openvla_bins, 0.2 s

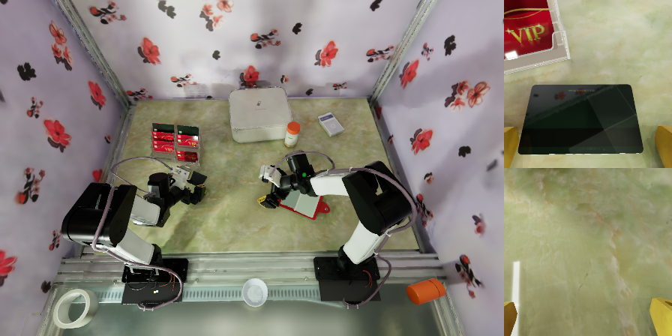R 40 75 903, -78 20 60, 18 -84 51, 92. L -231 54 936, 36 -37 86, 91 36 -23, 92. Camera 851, 0 -50 -86

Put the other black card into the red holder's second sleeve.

128 128 128 128 128 128 255 128 129 130 128 128 128 255
